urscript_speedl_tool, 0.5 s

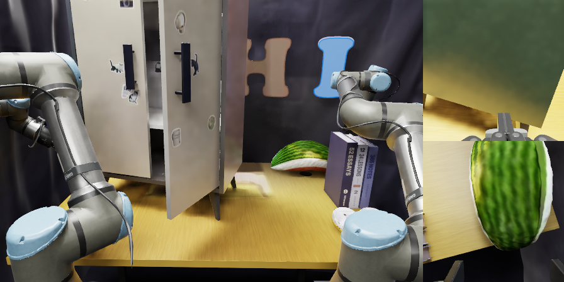R 638 361 1369, -31 94 11, 24 -4 97, 87. L -530 395 1150, 86 50 5, 6 0 -100, 1. Camera 582, 0 28 96, 100 -1 0

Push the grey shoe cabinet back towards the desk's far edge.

speedl(in_tool([0.192, -0.156, -0.061, -0.05, -0.13, 0.24]), a=5) # right
rq_move(0) # right
speedl(in_tool([0.000, 0.000, 0.000, 0.00, 0.00, 0.00]), a=5) # left
rq_move(255) # left
